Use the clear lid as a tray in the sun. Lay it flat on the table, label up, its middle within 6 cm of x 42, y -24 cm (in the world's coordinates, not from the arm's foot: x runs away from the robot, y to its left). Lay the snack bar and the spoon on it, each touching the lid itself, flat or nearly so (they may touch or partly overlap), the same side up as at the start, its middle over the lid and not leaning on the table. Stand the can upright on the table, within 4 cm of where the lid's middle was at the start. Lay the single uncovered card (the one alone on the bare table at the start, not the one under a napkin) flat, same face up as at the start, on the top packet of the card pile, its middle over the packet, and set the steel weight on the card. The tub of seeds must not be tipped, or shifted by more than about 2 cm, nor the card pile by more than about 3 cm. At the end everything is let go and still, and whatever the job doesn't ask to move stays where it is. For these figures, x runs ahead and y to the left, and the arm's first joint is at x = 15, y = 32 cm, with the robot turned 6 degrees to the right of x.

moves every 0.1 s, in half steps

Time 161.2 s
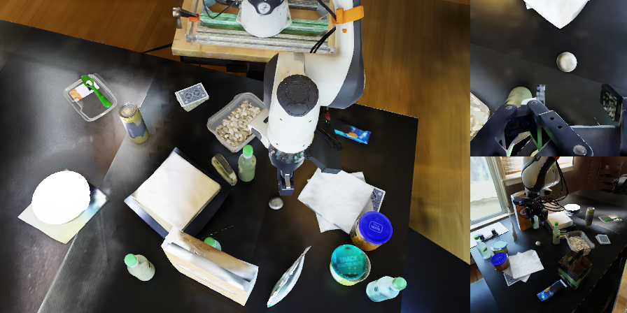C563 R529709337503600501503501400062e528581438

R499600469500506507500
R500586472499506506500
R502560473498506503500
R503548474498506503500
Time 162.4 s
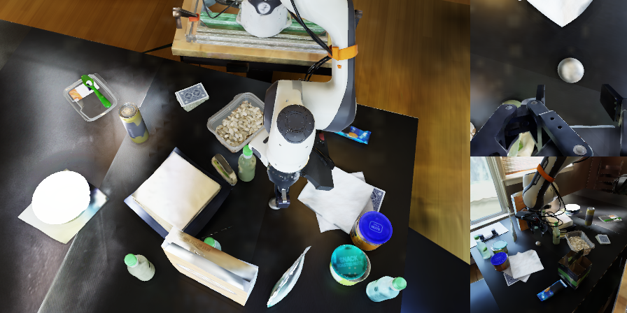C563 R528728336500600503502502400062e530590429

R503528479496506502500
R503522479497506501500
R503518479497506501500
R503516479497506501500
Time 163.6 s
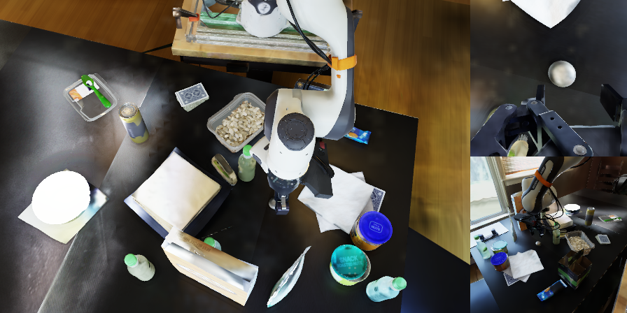C563 R529731333500600501499501400062e531594426

R501496505
R501496505
R500496504
R500496504
R500496504
R500496504
R500516504
R501538505
R501558505
R501574503
R500584500
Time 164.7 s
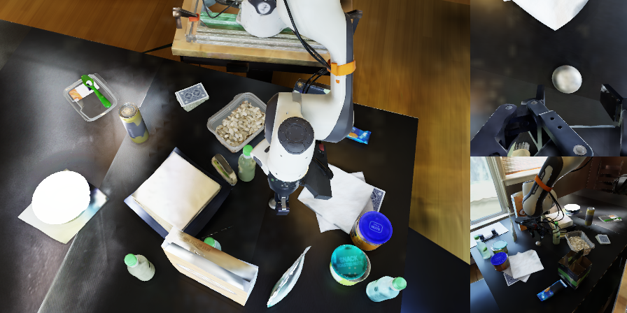C563 R529737334500600502500502400062e531596424

R499586497
R501572491
R499560486
R500540484
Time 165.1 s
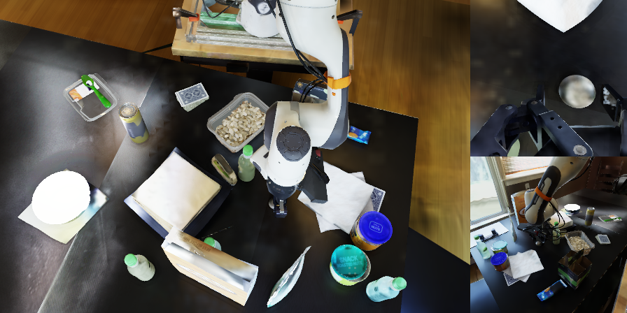C563 R529746336499600502499502400062e531601421

R500524484
R500516484
R499512486
R501512487
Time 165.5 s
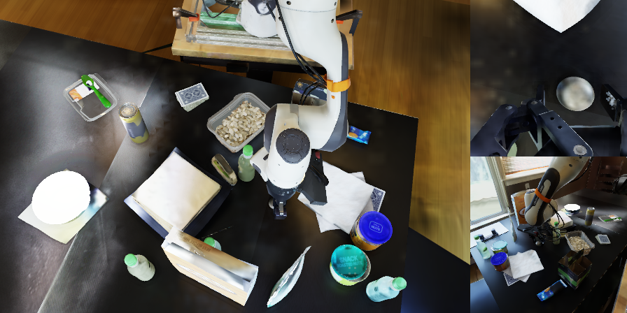C563 R529747335500600502499502400062e531602420

R500512488
R501512491500498500460
R500510493500498500460
R500506496500498500460
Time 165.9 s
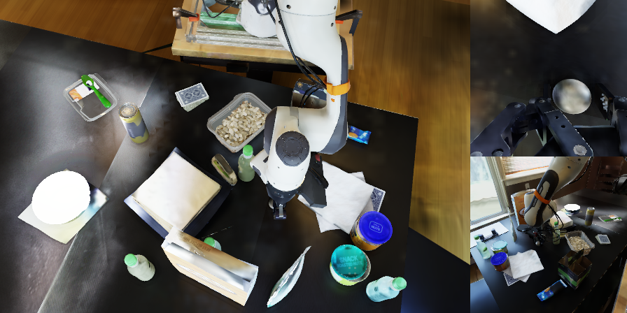C563 R529749334500600502499502400046e531604419

R499502497500498500460
R498498499500498500460
R499498502500498500462
R499498502500498500462
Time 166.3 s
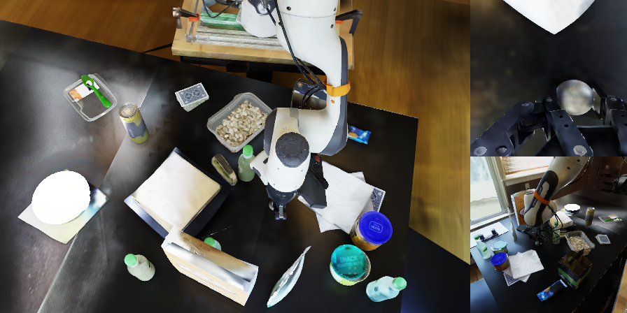C563 R529749333500600501499501400039e531604419

R499498502500498500462
R499482502
R499468502
R499428502
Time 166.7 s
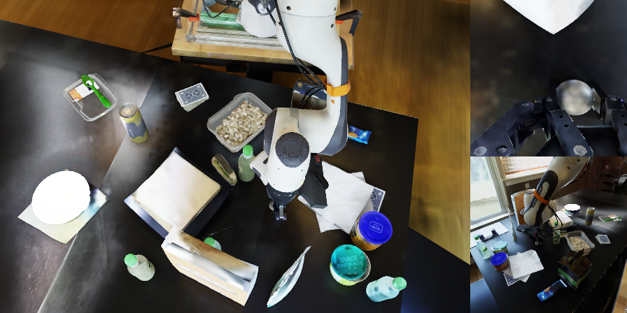C563 R529749333500600501500501400039e531604419

R497390505
R497400512
R497424521
R496456530505500503490
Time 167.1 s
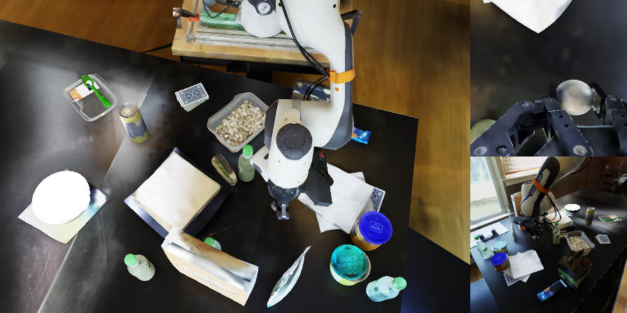C563 R530737329501600499500499400039e531598423

R496480535507500504490
R494490534507500504490
R494490531507500504490
R496486523
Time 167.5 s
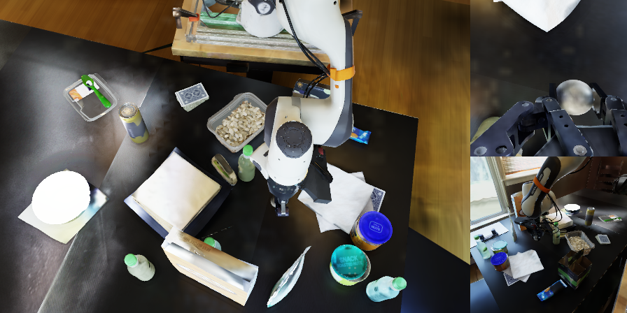C563 R529737332501600501500501400039e531597424

R498484515
R499486509
R498492503
hold
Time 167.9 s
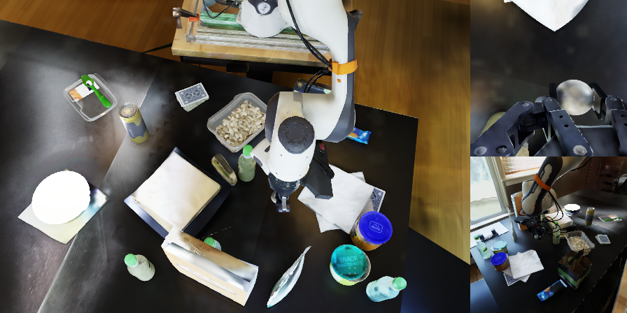C563 R529734334500600502501502400039e531595425

R497504498
R499506497
R500506496
R500504496
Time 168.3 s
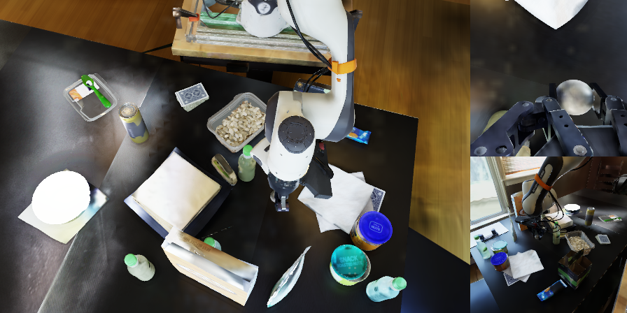C563 R529734334500600502500502400039e531595425

R500504496
R500504496
R500504496
R500504496
R500462496498494499490
R500420496498488499490
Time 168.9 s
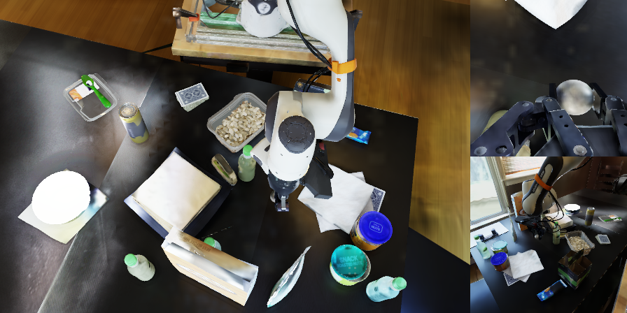C563 R529733334499600502500502400039e531594426

R501380498498482499490
R501350503500480500490
R490342522501476498490
R480348539501476498490
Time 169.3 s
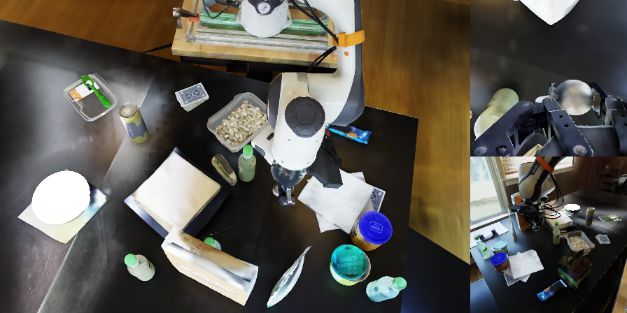C563 R528714333498600501507501400039e530586433

R468382562501476498490
R458414580501478498490
R458440587502478497490
R454462594500480496490
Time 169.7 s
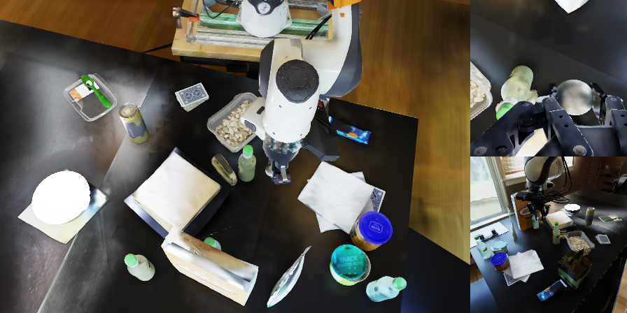C563 R523701341498600501515502401039e527577444

R451474596500480496490
R450482594499480497490
R449486591497480498490
R449488588495478497490
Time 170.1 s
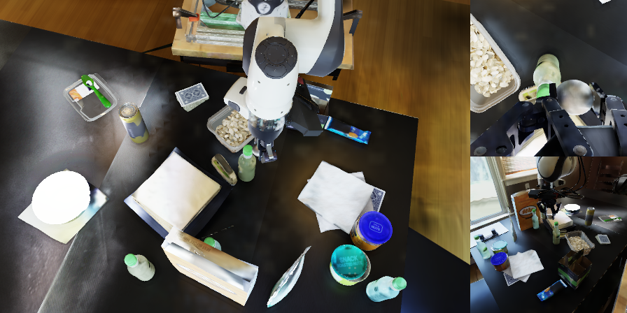C563 R515700353498600504521505402039e524572452

R452488583493478496490
R449488584493480496490
R448488585493480496490
R450488582492480498490
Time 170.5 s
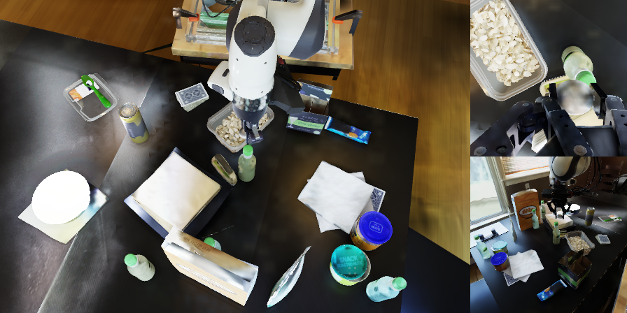C563 R508700364498600505527505404039e521568459

R450488582492480498490
R450488582492480498490
R452486578492480498490
R451488580490480497490
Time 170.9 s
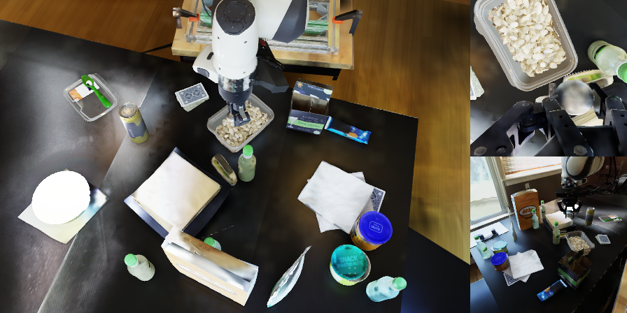C563 R499700378498600505534505406039e518565469

R449488579490480497490
R450490577490480497490
R450492577492480498490
R450494577492480498490
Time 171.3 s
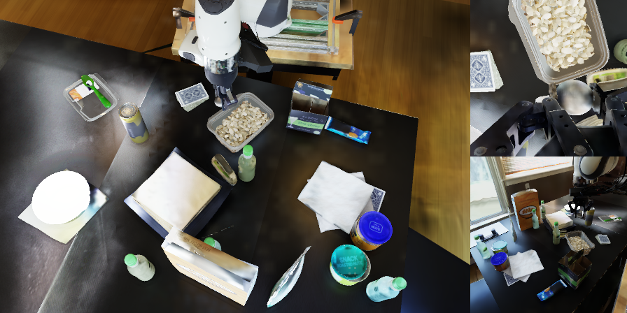C563 R491700390499600505541505409039e516564478

R452496574491480499490
R450502573489480498490
R449506575489480498490
R451508571490480497490
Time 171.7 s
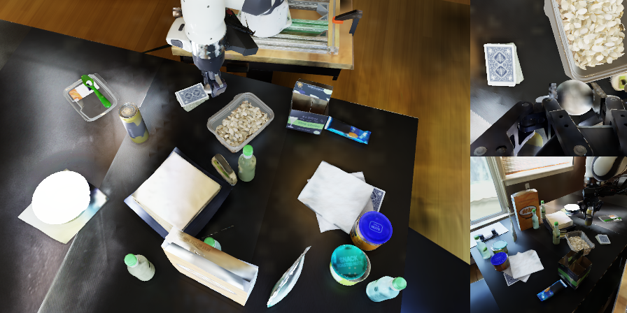C563 R483702402499600505547505412039e514563485

R451514571492480498490
R451520568491480499490
R454524563491480499490
R455534562491480499490
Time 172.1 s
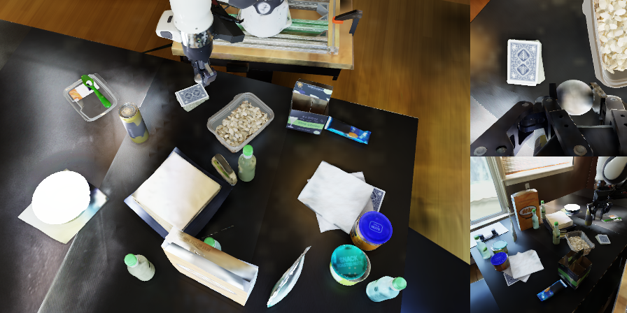C563 R476706413499600505553504415039e513563489

R454542559491480499490
R457544554491482499490
R457558549493482500490
R458570545495480501490
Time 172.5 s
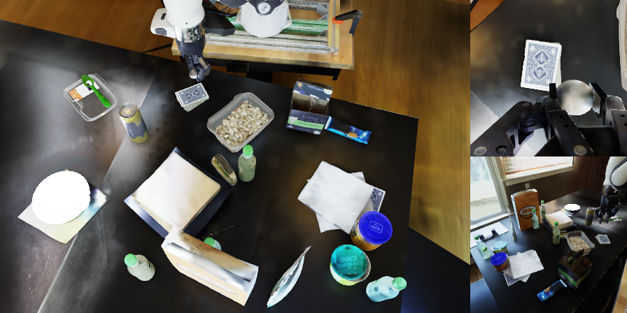C563 R472713422500600503559502419039e511563488

R459576539495480501490
R464586530496482502490
R466592522496482502490
R468594516500482504490
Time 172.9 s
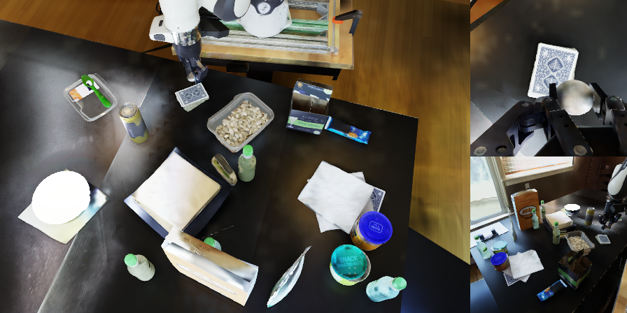C563 R469724427502600500564498423039e509565475

R471592511500484507490
R471584506502484508490
R469574501503486506490
R469560498501490505490
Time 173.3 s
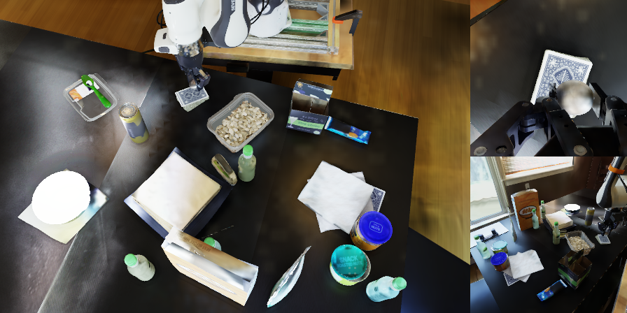C563 R469734429501600501568500426039e507570459

R471546495500492504490
R474536494497494505490
R476530493495494504490
R478520494495496504490
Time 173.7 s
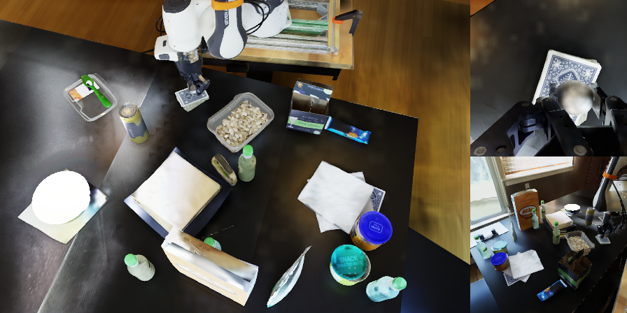C563 R468741429501600502569501428039e501575452

R480518495497496505490
R480518495497496505490
R481520493497496505490
R481518496
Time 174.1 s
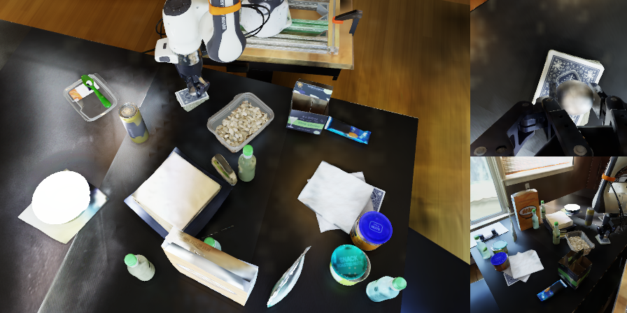C563 R468743429501600502570500429039e499576451

R480514498
R480510498
R481504496
R481502496
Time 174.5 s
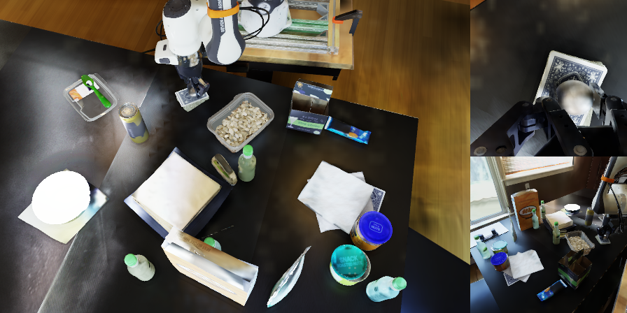C563 R467744429501600502570501429039e497577450

R481502496
R481502496
R485502498498498503520
R489502498499498502520
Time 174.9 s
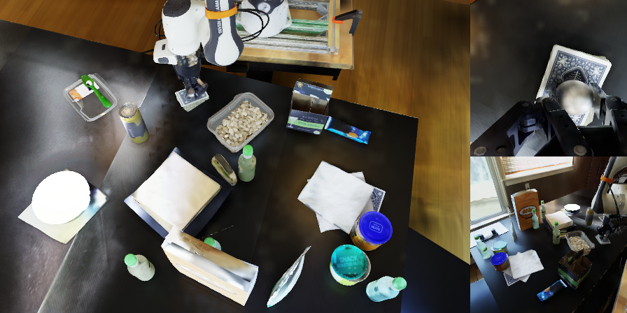C563 R466744429499600501570501429042e496578450

R496500500500498500520
R498500499500498500513
hold
hold
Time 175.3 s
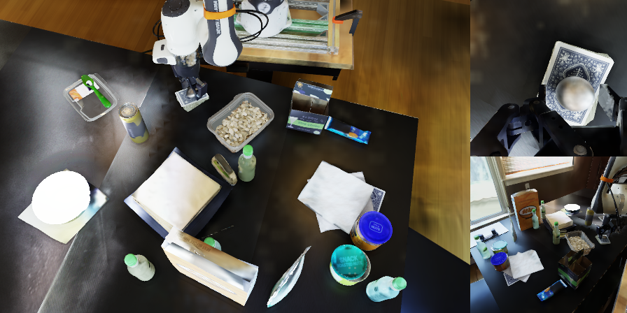C563 R465744428499600500571501429059e497578450

hold
R502456501500496500500
R502412501500492500500
R515370497501478498506
R542340492498468496506e576400727
